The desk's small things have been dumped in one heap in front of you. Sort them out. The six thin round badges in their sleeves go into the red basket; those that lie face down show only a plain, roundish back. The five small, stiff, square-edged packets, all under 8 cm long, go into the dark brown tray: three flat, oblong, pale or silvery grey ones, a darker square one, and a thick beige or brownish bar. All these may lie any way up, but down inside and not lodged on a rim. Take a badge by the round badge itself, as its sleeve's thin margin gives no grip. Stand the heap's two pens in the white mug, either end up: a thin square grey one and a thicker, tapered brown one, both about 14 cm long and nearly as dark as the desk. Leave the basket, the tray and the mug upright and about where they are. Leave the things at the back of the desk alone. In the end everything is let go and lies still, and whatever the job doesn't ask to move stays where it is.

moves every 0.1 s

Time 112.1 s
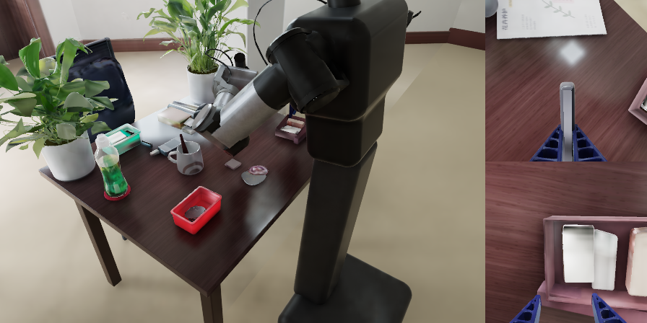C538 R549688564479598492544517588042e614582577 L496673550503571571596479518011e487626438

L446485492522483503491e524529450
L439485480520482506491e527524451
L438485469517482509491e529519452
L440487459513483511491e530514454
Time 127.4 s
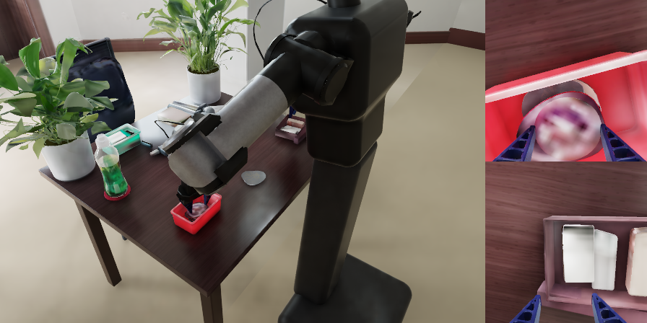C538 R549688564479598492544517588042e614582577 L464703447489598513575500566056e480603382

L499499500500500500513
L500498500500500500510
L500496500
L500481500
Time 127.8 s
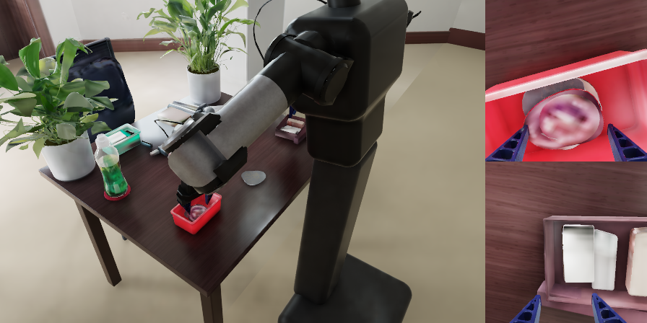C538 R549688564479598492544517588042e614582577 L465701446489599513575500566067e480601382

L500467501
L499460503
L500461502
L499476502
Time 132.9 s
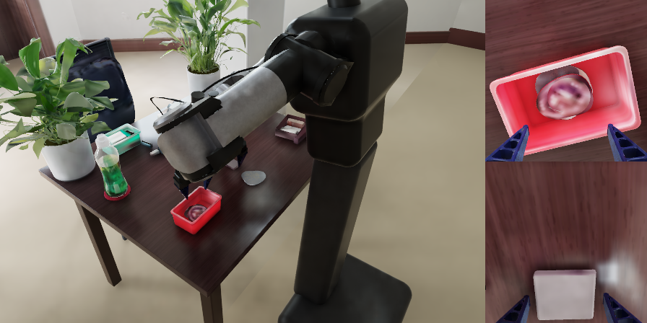C538 R490710513500600500423500564060e540610535 L464687447489598513575500566067e477592380

R501507501
R501505500
R500500500
hold
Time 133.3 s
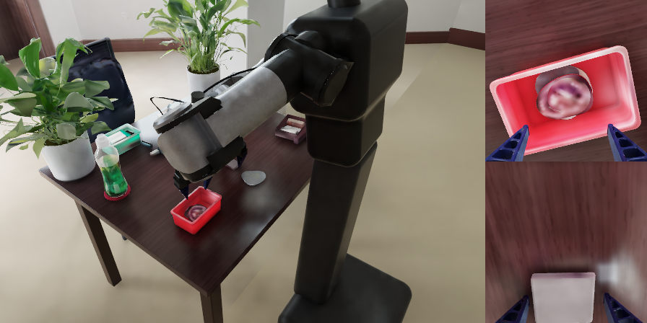C538 R490711513500600500423500563061e540610534 L464687447489598513575500566067e477592380

R500499500
R501498500
hold
hold
hold
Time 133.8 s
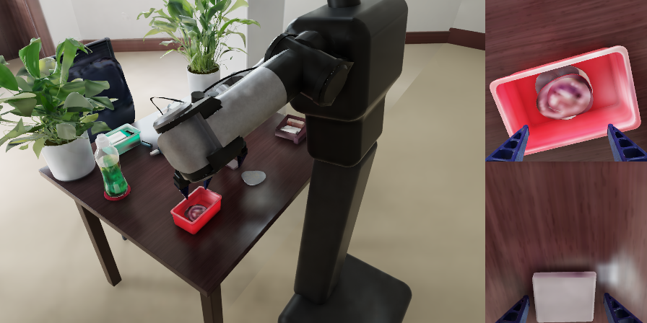C538 R490711513500600500423500563061e540610535 L464687447489598513575500566067e477592380

hold
R500500500500500500468
R500500500500500500468
R500500500500500500480
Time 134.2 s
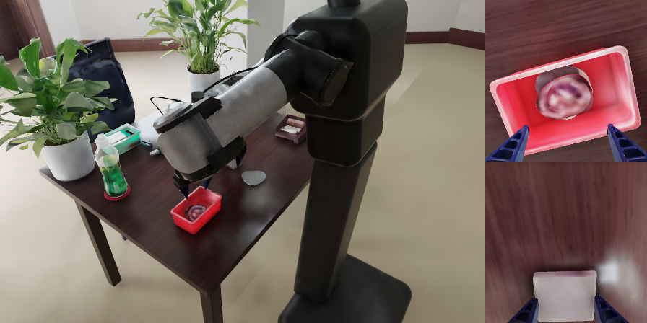C538 R490711513500600500423500563045e540609536 L464687447489598513575500566067e477592380

R500500500500500500484
R500500500500500500485
R500500500500500500485
R500476500
R500452500
R504446505
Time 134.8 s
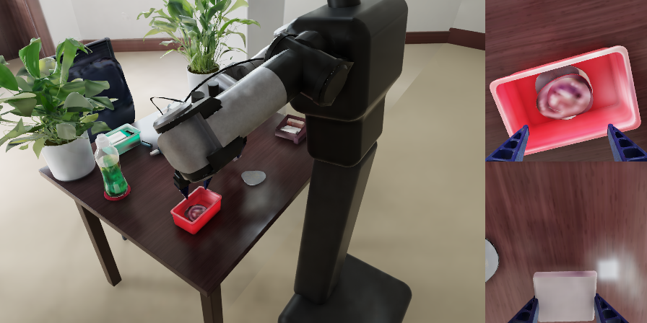C538 R491699514500600500423500564044e540605541 L464687447489598513575500566067e477592380

R512453510
R509474508
R501491500
hold
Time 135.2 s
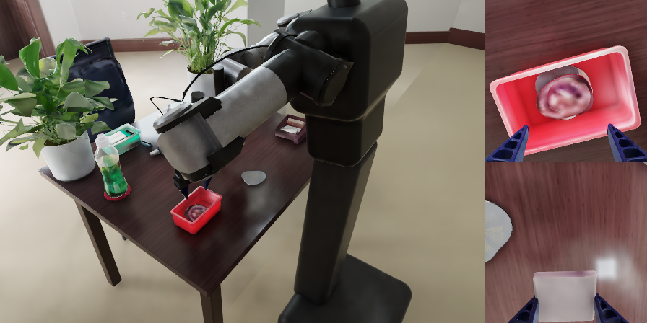C538 R494689516500600500423500563044e542600549 L464687447489598513575500566067e477592380

hold
hold
R502501503e502501503
R506503512499499500490e509501510
R511506526498499500490e518502521
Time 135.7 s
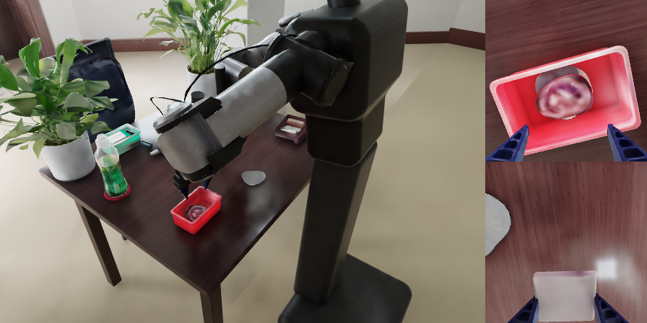C538 R495690520500600499422500563044e545600552 L464687447489598513575500566067e477592380

R518508537497499501490e528501529
R527509545497498501490e538500535
R536509551498498501490e546498536
R543508554499497501490e553495536
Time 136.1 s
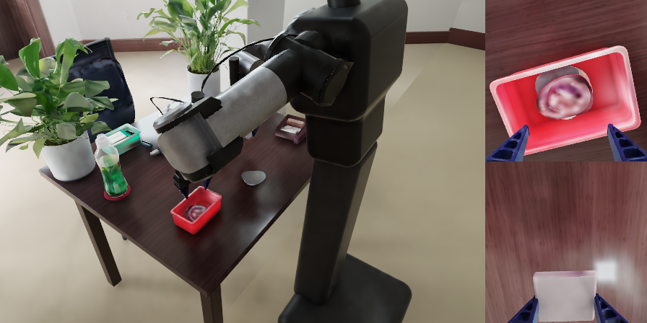C538 R505693537499600496421501561044e558600564 L464687447489598513575500566067e477592380

R550506555499496501490e559491533
R556503553500496501490e562486528
R560499549501495501490e562481522
R560496542502494500490e558478516
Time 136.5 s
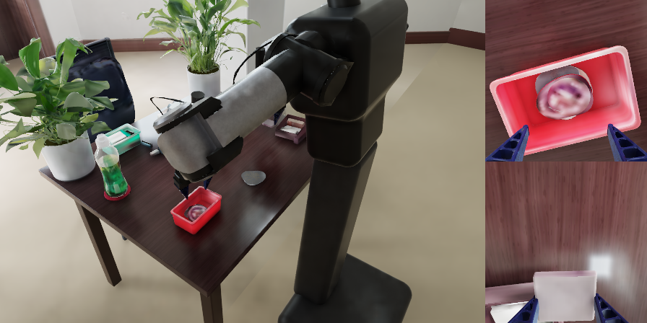C538 R530694561497600496416500555044e585593576 L464687447489598513575500566067e477592380

R558493535502494499490e552476510
R552491527502494499490e545476505
R544491521502495499490e536477502
R532493514501496499490e525482500
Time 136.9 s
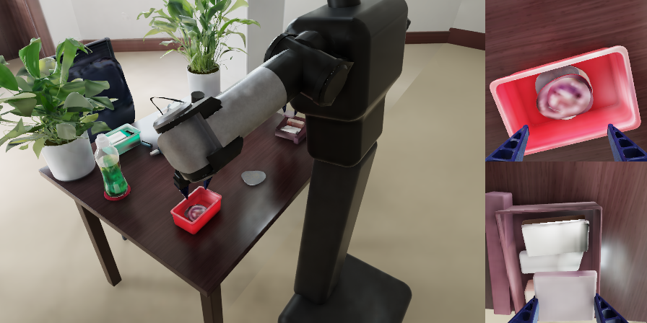C538 R550690573499600499412500548044e602584579 L464687447489598513575500566067e477592380

R519495508e514490499
R508498502e505497500
hold
hold
